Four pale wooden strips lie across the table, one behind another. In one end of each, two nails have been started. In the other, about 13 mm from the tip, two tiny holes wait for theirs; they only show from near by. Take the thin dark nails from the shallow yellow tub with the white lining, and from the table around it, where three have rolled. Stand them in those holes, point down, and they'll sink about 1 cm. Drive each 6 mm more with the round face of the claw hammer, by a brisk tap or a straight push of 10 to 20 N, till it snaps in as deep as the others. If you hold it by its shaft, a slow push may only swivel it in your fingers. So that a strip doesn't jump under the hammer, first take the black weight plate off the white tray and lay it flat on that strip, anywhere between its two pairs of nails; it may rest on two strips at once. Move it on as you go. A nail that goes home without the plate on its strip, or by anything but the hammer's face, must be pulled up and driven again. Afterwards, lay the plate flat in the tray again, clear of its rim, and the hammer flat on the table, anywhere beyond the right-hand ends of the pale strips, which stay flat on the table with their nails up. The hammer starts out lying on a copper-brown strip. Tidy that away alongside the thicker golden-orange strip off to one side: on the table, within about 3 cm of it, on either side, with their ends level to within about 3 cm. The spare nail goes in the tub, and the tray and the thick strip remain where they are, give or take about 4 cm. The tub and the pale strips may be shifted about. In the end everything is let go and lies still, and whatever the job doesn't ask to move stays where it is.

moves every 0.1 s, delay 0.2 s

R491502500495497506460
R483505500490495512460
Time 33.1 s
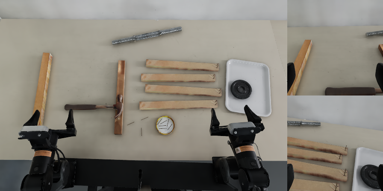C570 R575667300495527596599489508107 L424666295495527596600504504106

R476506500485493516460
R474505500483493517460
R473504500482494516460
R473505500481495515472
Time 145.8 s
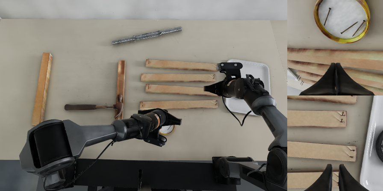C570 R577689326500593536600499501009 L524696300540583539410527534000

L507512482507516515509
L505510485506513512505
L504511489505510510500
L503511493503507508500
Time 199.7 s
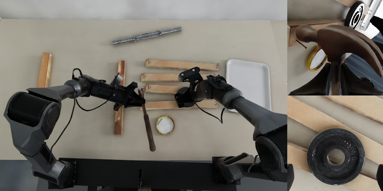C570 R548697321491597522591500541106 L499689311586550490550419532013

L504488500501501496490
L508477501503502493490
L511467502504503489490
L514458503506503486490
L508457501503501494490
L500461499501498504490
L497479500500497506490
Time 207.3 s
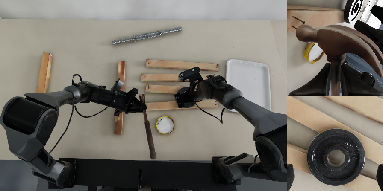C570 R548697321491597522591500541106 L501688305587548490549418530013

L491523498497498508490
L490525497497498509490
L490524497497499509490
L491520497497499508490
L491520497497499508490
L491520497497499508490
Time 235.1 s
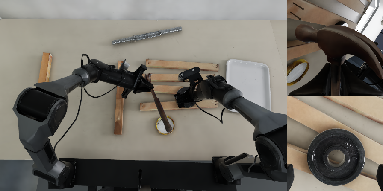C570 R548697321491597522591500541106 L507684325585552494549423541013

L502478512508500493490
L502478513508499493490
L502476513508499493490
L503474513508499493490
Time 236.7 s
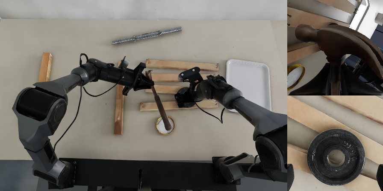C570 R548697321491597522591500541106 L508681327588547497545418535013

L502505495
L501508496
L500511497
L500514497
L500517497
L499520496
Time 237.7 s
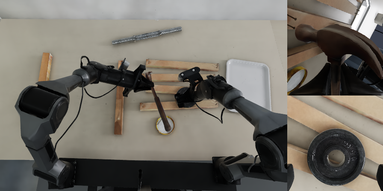C570 R548697321491597522591500541106 L508685327588547498544417535013

L497517494498500504490
L498515494498500503490
L498513495498501503490
L499511495498501502490
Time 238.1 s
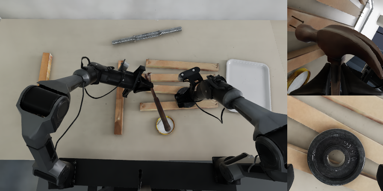C570 R548697321491597522591500541106 L507687327588548499546418535013

L499510495
L499511495498501502490
L499511495
L499510496
L499509496
L499509496
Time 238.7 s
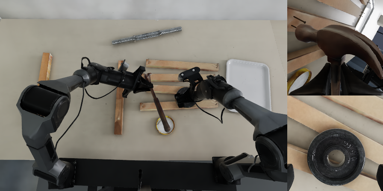C570 R548697321491597522591500541106 L507687327588548498546418535013

L499508496
L499508497
L499507497
L499507497
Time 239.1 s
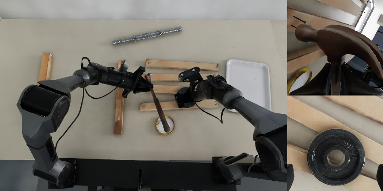C570 R548697321491597522591500541106 L507687327588548498546418534013

L499506497
L499506497
L499506498
L497513497497499504490
L495519496497499506490
L493523495496499507490
L493522496496498507490
L492525495495498507490
L490528495495498508490
L490529495495498509490
L489531494495498509490
L488533493494498510490
L487536493494498511490
L487536493494498511490
L487535493494498511490
L487535493494498510490
L487535493494498510490
L487535493494498510490
L487535493494498510490
L487534493494498510490
L487531493494498510490
L487531493494498510490
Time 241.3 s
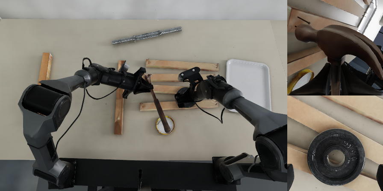C570 R548697321491597522591500541106 L508689326587549498547419535013

L493516496497499505490
L498502499499499501490
L502488501501500497490
L506476503503501493490
L509463502505502490490
L513450503507503486490
L508447507504501492490
L502445511502499500490
L498456515503499501490
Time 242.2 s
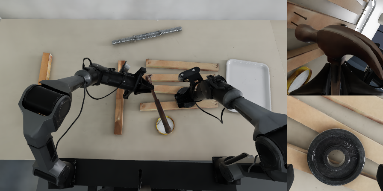C570 R548697321491597522591500541106 L509687325588547495545419537013

L497469515506499498490
L497479514508500496490
L498481513508500495490
L498482513508500495490
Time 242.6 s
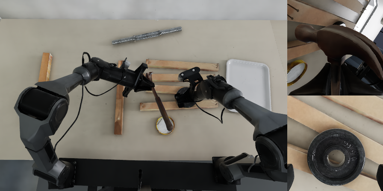C570 R548697321491597522591500541106 L508683326586551493549423540013

L499481513509500494490
L499481513509500494490
L499481513508499494490
L500479513508499494490
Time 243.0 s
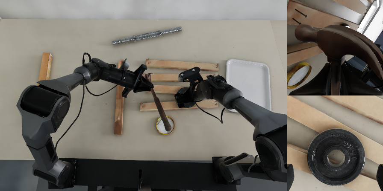C570 R548697321491597522591500541106 L507687326585552493550423540013

L500476513508499494490
L501474513508499494490
L501474513507499494490
L501474513507498494490
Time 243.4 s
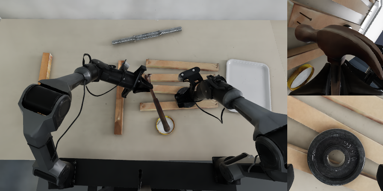C570 R548697321491597522591500541106 L507688326585552493550423539013

L501474513507498494490
L501475511507499494490
L502479507506500496490
L503485504504501497490
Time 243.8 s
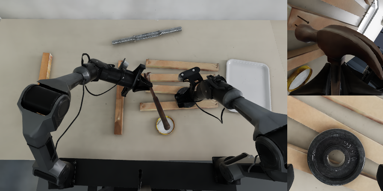C570 R548697321491597522591500541106 L507685329587550496547420538013

L502492501
L501498500
hold
hold
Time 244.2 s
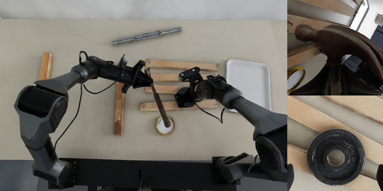C570 R548697321491597522591500541106 L507682330588547497545418535013

hold
L503502500
L506504500
L505507500
L504511500
L502515501
L501517501
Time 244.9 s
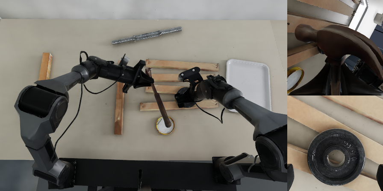C570 R548697321491597522591500541106 L508681330589546497544417534013

L500518500
L499517499498499503490
L498517497498499504490
L497518496497499504490
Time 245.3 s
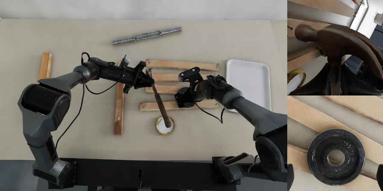C570 R548697321491597522591500541106 L508684330589546498544417533013

L497519495497499504490
L497518495497500504490
L498515495497500503490
L499512496498500503490
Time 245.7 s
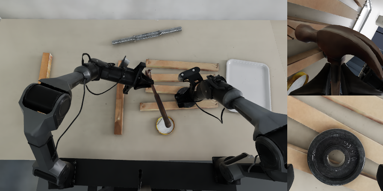C570 R548697321491597522591500541106 L508687330588548498546418535013

L499511496498500503490
L499511496498500502490
L499511496498500502490
L499510496498500502490
L499510496498500502490
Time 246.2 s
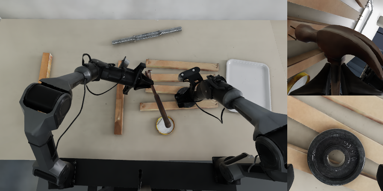C570 R548697321491597522591500541106 L508687330588548498546418535013

L498509497497500502490
L498509497497500502490
L498508497498500502490
L498508497
L499507497
L499507498
L499507498
L499506498
L499506498
L496513497497499504490
L494519496496499505490
L493523495496499506490
L493522496496499506490
L492524496496498507490
L491527495495498507490
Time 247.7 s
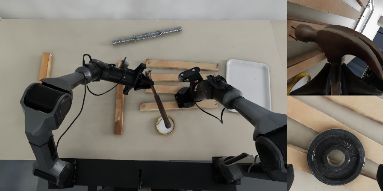C570 R548697321491597522591500541106 L508688330587549498546418534013

L490529494495499508490
L489531493494499509490
L488533493494498509490
L488532493494498509490
L487532493494498509490
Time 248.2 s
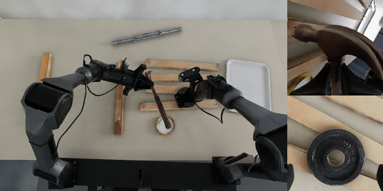C570 R548697321491597522591500541106 L508689330587550498547419535013

L487532493494498509490
L487531493494498509490
L487531493494498509490
L487531493494498509490
L487531493494498509490
L487531493494498509490
L487531493494498509490
L487531493494498509490
R499509504 L492517496496499505490
R497518508 L498503499498499501490
R497517508 L498503499
R498520505 L501491501500500497490
R499522502 L505478502502501494490
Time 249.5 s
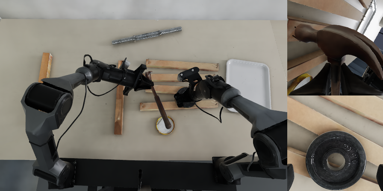C570 R547700323491597522591499541106 L508689330587550498547419535013

R499519500 L505478502502501494490
R500515499 L508465503504502490490
R499512500 L512451504507503487490
R499510500 L512451503507503487490
